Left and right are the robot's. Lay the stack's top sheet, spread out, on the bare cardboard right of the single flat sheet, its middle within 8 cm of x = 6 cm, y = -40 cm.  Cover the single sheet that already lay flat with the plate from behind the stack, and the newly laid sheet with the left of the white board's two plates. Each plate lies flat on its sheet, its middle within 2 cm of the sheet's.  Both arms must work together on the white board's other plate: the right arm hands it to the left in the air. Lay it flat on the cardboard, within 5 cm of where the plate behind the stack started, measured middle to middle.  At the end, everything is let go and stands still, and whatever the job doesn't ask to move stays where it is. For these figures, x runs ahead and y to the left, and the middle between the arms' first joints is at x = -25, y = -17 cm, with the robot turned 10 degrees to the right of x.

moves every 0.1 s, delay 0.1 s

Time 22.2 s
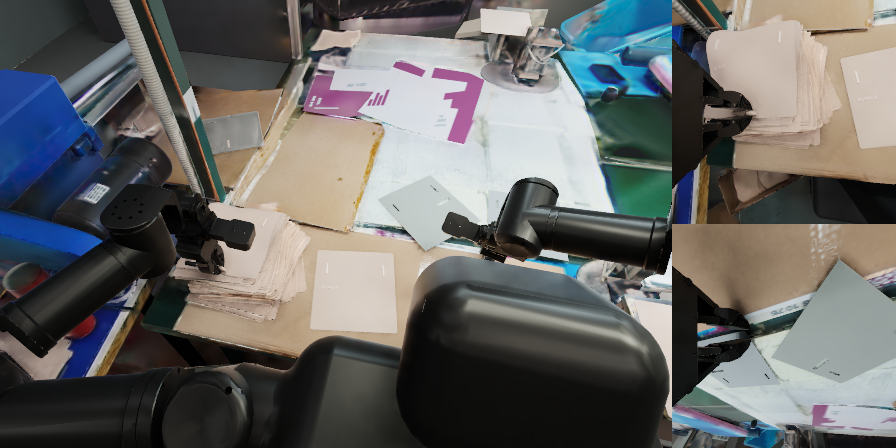C552 R599700391527581553538441571016e624606311 L431687363501600509478509403009e397615278

hold
R500489500506500496490 L501480502502500499492
R501478501513500493490 L501461504504500498492
R498477502514499494487 L506455509507503498492
R499482502512499494490 L510460510507505498492
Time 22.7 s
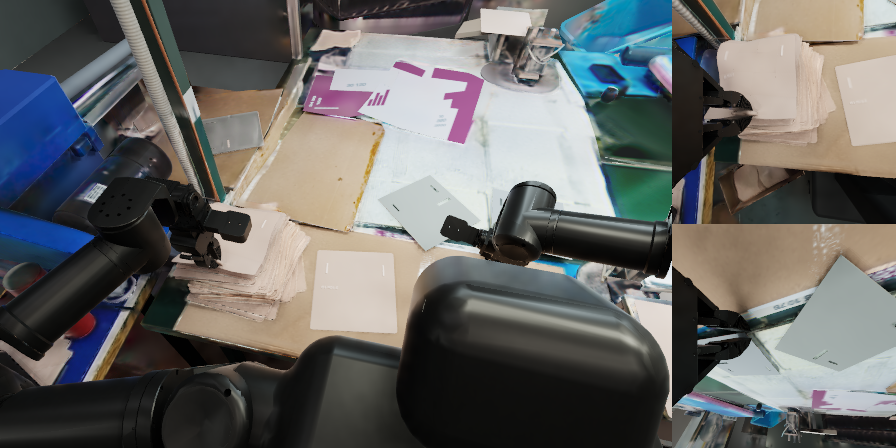C552 R600695391532572561534431564010e625607310 L431678363503599511478512403009e397616276

R499484503511499494492 L512464509506505498492
R499485503511499495493 L513465509507506498492
R500485503511500495494 L515465509507508498492
R500485503511500495495e499501501 L514464509506508498492
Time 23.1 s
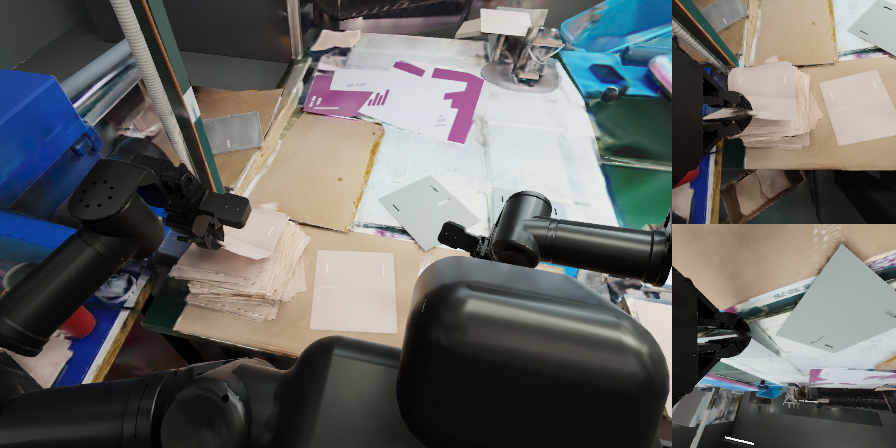C552 R601689392537559572527419552006e626611309 L436664366507598519471520407008e397616276

R499490503507499497495e498495502 L509476507504505499492
R499486504508499496496 L510477507505505498492
R501479506511499495496 L516472506505507498492
R499480506511499495497 L518466508507508498492
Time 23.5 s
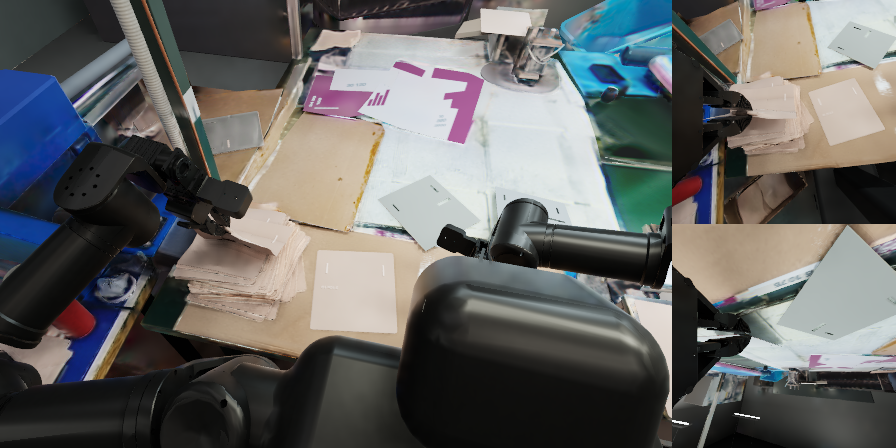C552 R601684392541547578522412542004e626611309 L442654368511596524463527411009e397615278

R500486505507500497497 L512478506505505499492
R500481503506500497498 L518484503503506499492e500490506
R503469504508499496498 L529485501503510498492e500488510
R503462505509498496499 L534484501504511498492
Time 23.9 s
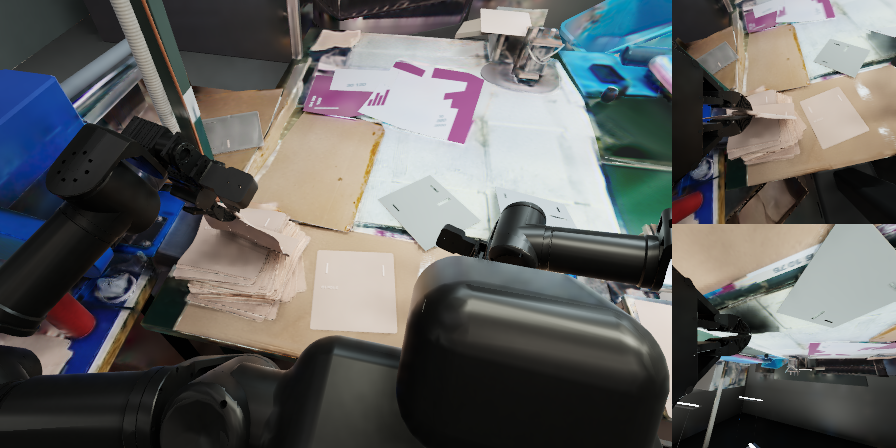C552 R602678393543537582517407533002e626611309 L449645370517594529456533417009e397613281

R502473504507499498499 L520491500502506499492
R509477504505497499499e510482494 L522495499502506500492
R519473505505495499499e518476486 L531496498502509499492
R526466506507495497499 L537496496502511499492
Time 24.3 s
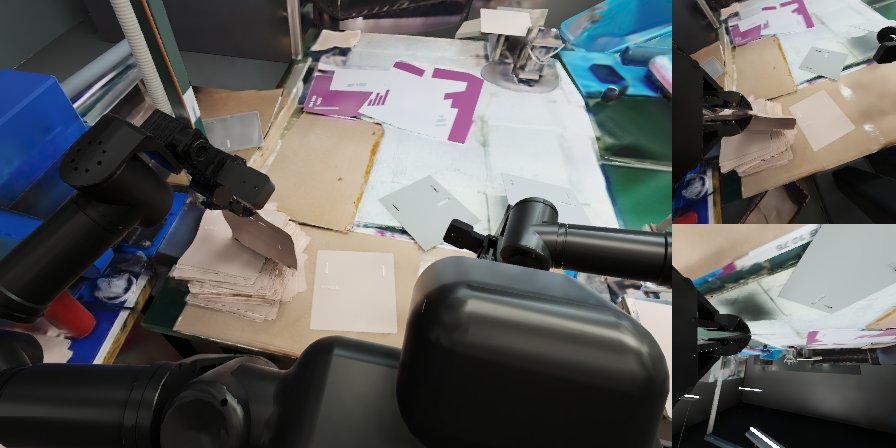C552 R605668395541530586513405527002e630607306 L460642370521593530447536423009e397610285

R514478503505497498499 L523497497501506499492
R514480503504496499499 L523498497501506499492
R520475505505494499499 L531498498501508499492
R529470505506495498499 L537498496501510499492
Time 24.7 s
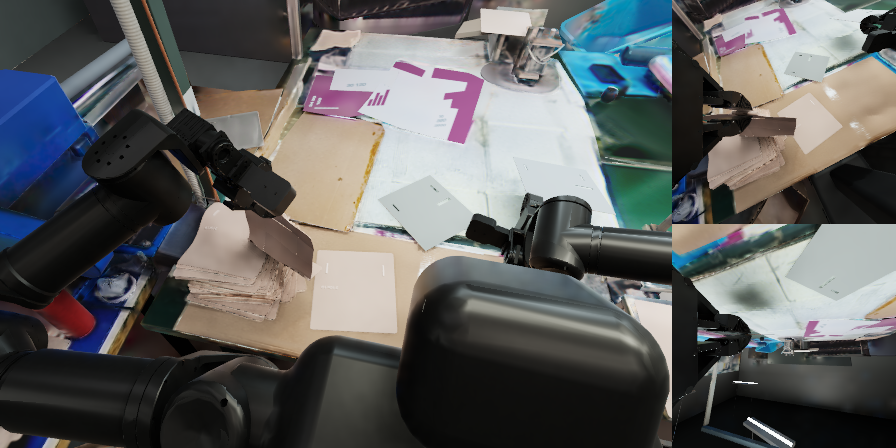C552 R613660396536524590510403522002e637600300 L472641369526592529440539430009e398607290

R516480503504497499499 L523498497501507499492
R516480502504496499499 L523499497501507499492
R519475504505494499499 L531498497501508499492
R528471504506495498499 L536499495501510499492
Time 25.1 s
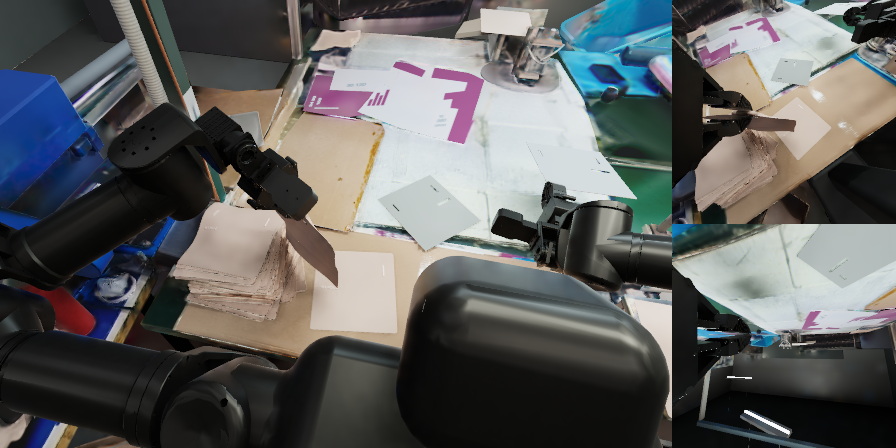C552 R622653398530520593508402518002e644595291 L483640368531591527433541438009e400604296

R515480503504496499499 L523500497501506499492
R517480502504497499499 L523500496501507499492
R520474504505494499499 L531499496501509499492
R528471504506495498499e515499469 L536499496501510499492
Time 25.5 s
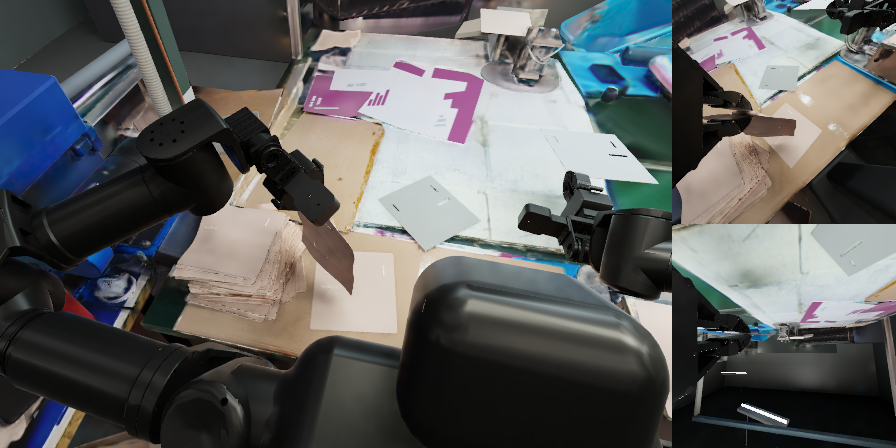C552 R630645399524515596505401514002e649591282 L495640366535590525428543446009e403600303

R519480503504498499499e509502480 L522499498500506499492
R519480503504497499499 L522500497500506500492
R521473505506494498499 L531499497501508499492
R532470504506496498499 L536499495501510498492
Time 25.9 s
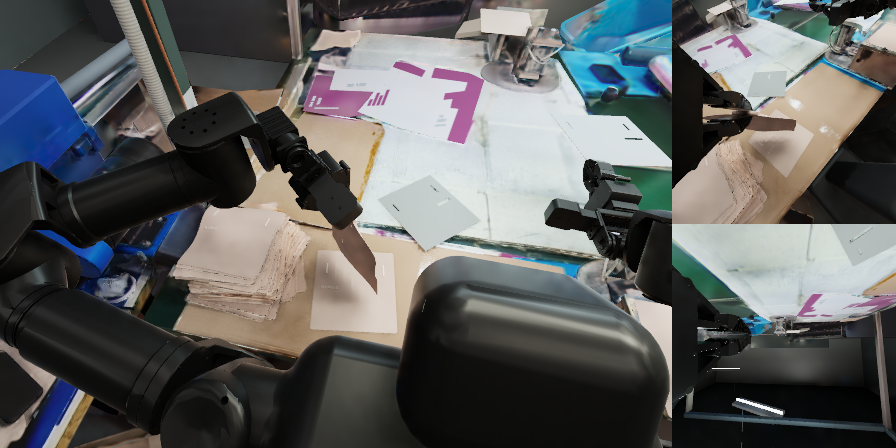C552 R638638400517510598503401510002e653591273 L507640365539589522423545455009e408596310

R520480503504498499499 L522498498501506499492
R520478503505498499499 L522499497501505499492
R522474504505495499499 L530498495501507498492
R532470504506495498499 L535499493500508497492
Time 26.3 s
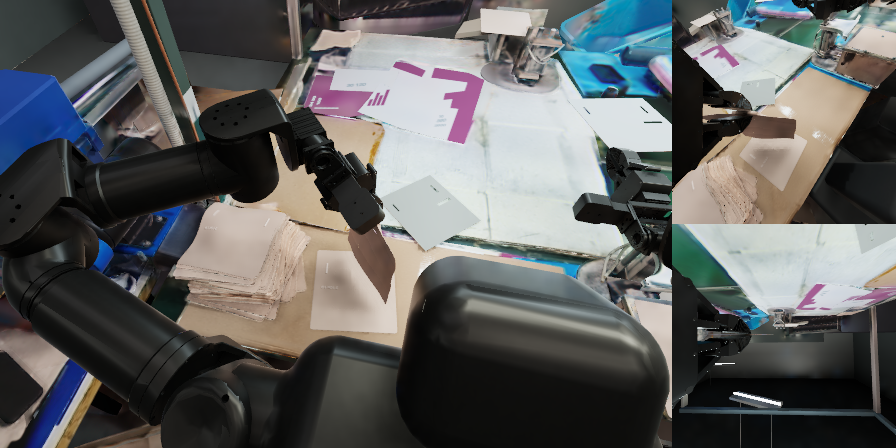C552 R646630402512506599502400505002e655592266 L518640363543588519420547464009e413593317

R521478503505497498499 L522499496500505498492
R510489501 L522500495500505498492
R499494500 L531500492501506497492
R499494500 L535501489501507497492
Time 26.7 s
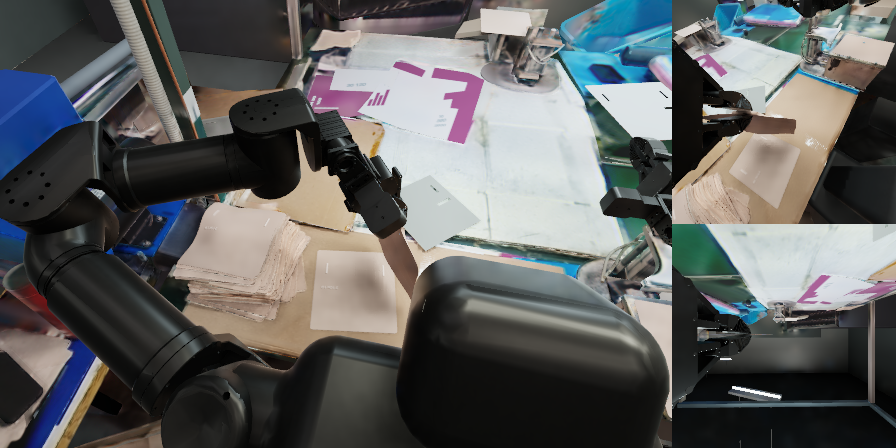C552 R653625403509502600500400502002e656592263 L530640361548586515419550471009e419591323

R499494500 L522500493500505498492
R499495500 L522500494500504497492
R499497500 L530499493500505496492
R499498500 L535501489500507497492e523491515
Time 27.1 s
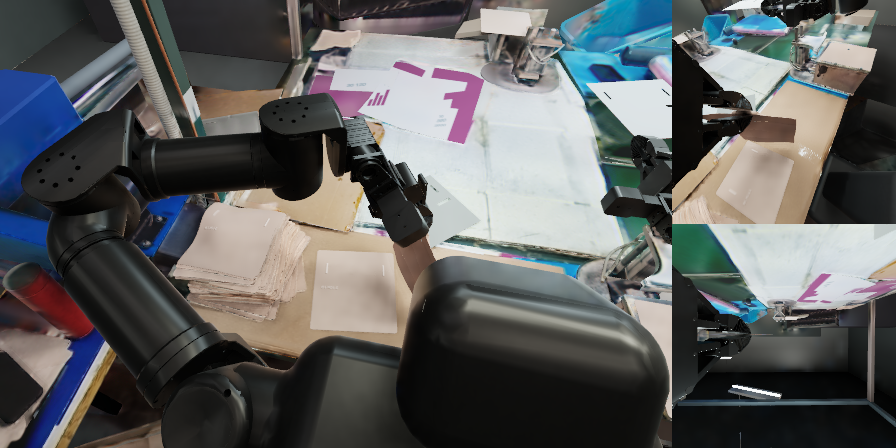C552 R654624403509501600500400501002e656592262 L541640357553584512419554478009e425589328

L522500494500505498492e515493509
L521500494500505498492
L529499493500505496492
L535501488500507496492
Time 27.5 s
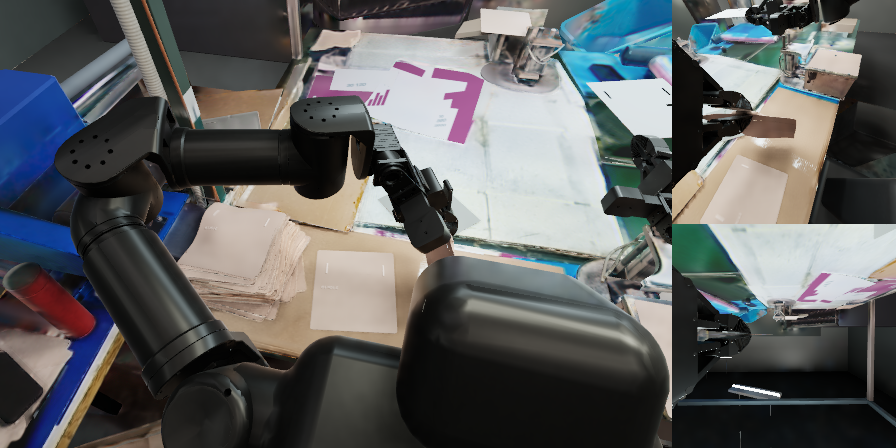C552 R653624403508501600500400501002e656592262 L552641354557582508420557484009e432587333

L522500493500504498492
L522500494500504498492
L530499493500506496492
L535501489500508496492
